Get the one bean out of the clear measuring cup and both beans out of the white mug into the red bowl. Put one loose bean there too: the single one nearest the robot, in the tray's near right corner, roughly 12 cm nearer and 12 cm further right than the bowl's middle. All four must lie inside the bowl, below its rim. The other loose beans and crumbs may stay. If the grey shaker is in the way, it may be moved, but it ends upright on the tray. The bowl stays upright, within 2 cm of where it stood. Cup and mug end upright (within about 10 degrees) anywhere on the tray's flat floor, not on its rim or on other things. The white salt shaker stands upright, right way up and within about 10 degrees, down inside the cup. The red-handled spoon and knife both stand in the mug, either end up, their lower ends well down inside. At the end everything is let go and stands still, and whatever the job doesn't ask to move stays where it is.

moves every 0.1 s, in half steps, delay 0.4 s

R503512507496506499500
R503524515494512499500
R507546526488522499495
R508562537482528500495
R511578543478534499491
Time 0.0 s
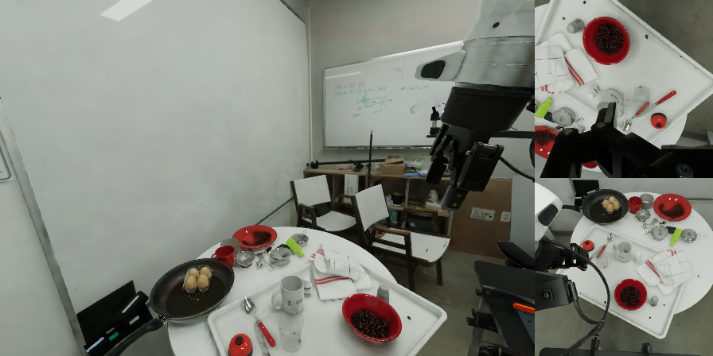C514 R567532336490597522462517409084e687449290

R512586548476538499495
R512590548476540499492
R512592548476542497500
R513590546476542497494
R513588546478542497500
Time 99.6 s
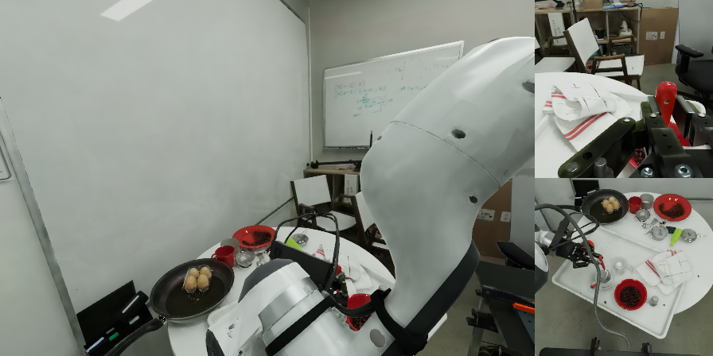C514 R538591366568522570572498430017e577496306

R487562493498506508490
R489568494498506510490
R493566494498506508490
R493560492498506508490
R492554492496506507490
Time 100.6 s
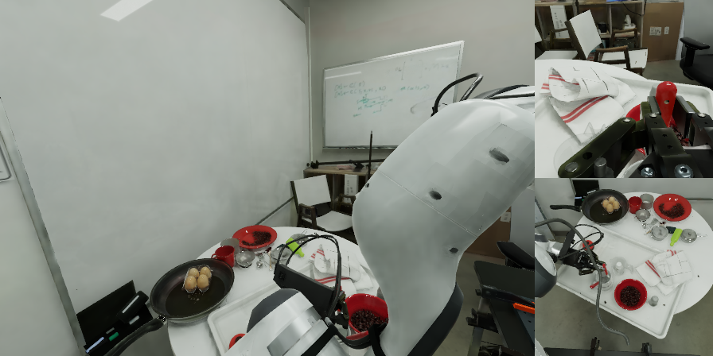C514 R538606368567522571573498431016e575506306

R492540492498506508490
R494536490498506508490
R494534490498506508490
R494532490498506508514
R494530490496506507514
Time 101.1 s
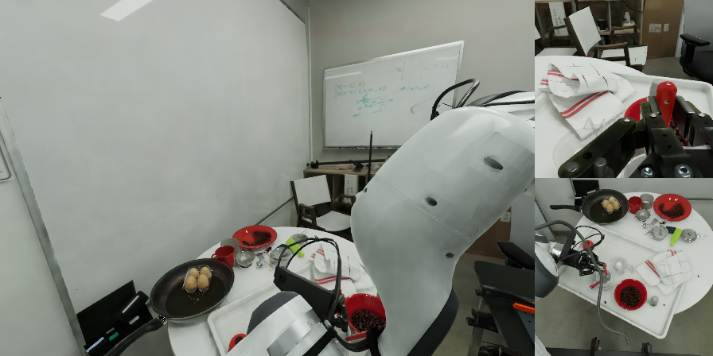C514 R538608368567523570573498431016e575507307

R493526492497506505514
R495518497499504504506
R496510499
R498504498
hold
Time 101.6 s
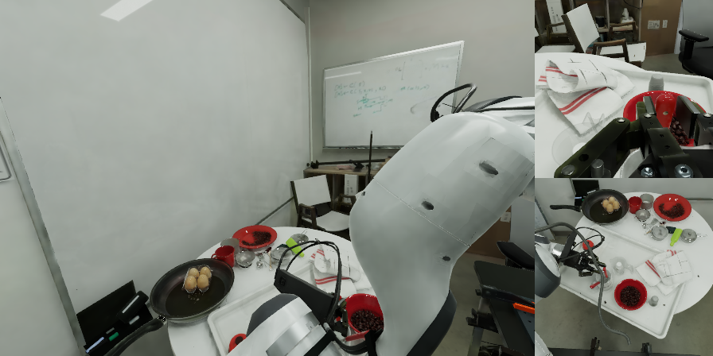C514 R538611367568525569572499430027e574509307

R501496496
R502494498
R502494498
R504494499
R504494499
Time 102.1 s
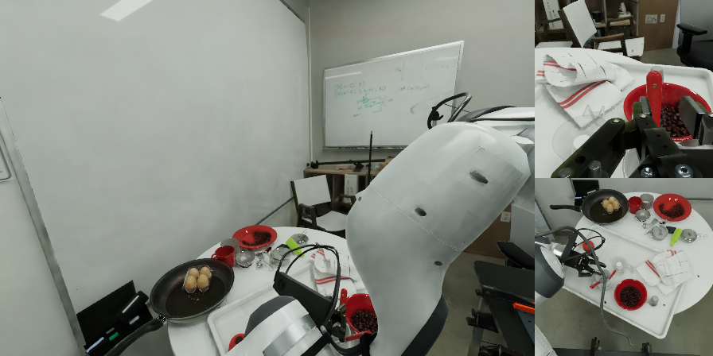C514 R537613367568526568571500429030e574511308

R504494499
R504494499
R502494500
R502494500
R502496500
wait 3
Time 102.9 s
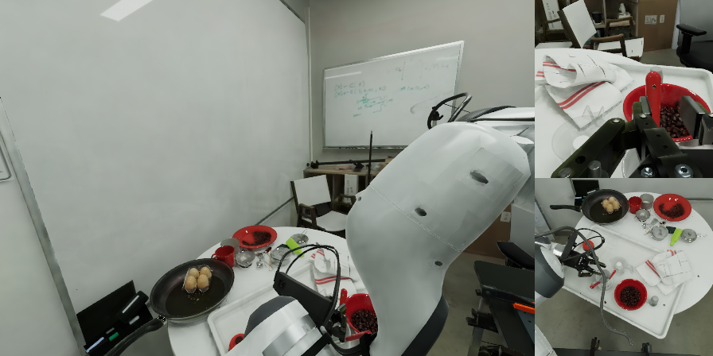C514 R537613367569526568570500429030e574511308

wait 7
R495494495
R490490490
R480484481
R471478473
R462468467
R457460462
R455448462496500499513
R457442462494502499513
R461436465494502499523
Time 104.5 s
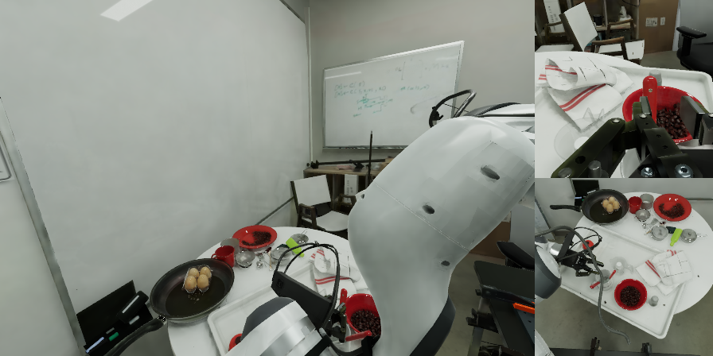C514 R536610364568525569571501429030e574510307

R464436468494502499515
R469446473494502499517
R475458476494502499510
R483478484
R488494489
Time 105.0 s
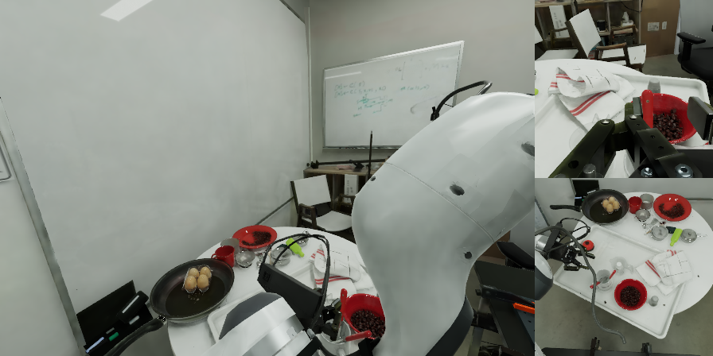C514 R529599358567524570572502430047e575508304

R493504494
R495508495
R495508495
R495510495
R493508496
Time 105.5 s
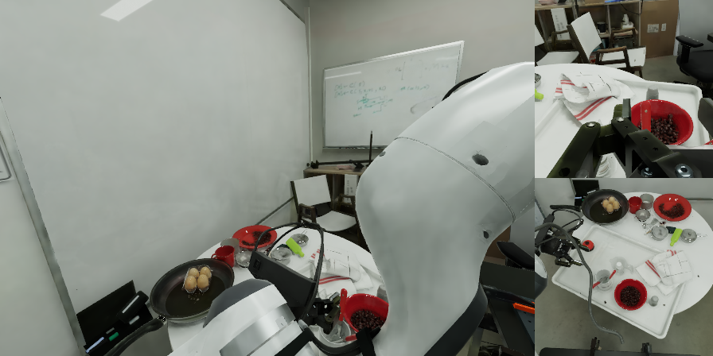C514 R526591355567525570572501430061e575505302

R494508499
R494508501
R497510503
R500508502
R500506502
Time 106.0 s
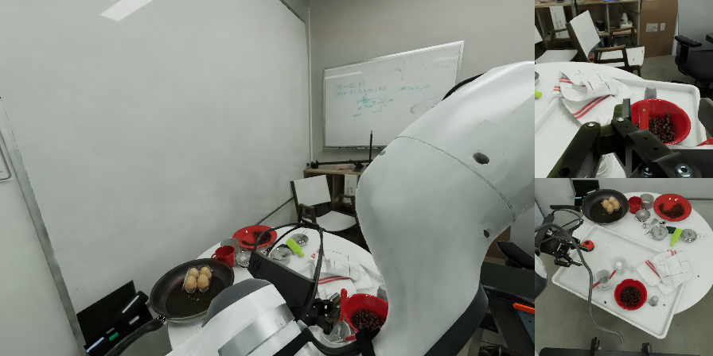C514 R526591354568525569571500430061e575505302

hold
hold
R498496498
R500496498
hold
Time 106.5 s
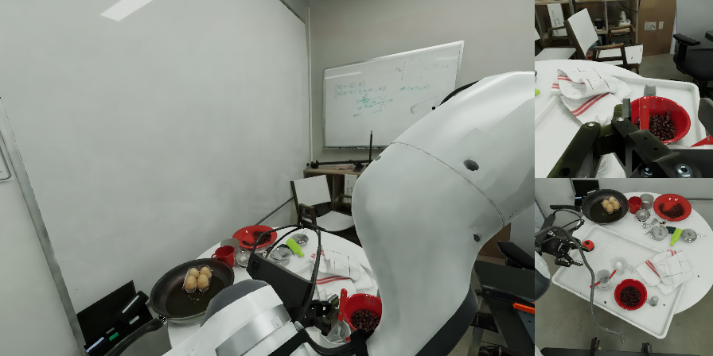C514 R525592355568526568571499429061e575507303

hold
hold
hold
hold
hold
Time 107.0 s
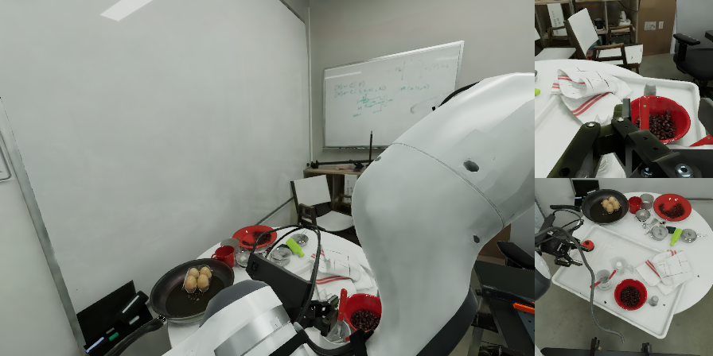C514 R525592355568526568571499429061e575507303

hold
hold
hold
hold
hold
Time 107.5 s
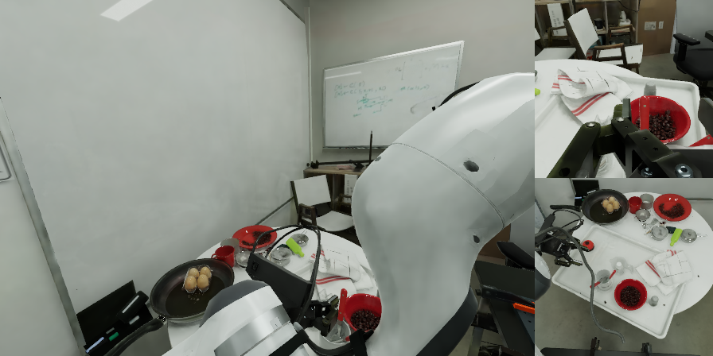C514 R525592355568526568571499429061e575507303

hold
hold
hold
hold
hold
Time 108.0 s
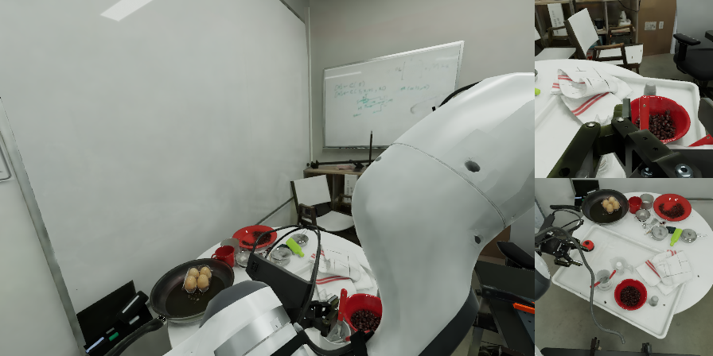C514 R525592354568526568571499429061e575507303

done
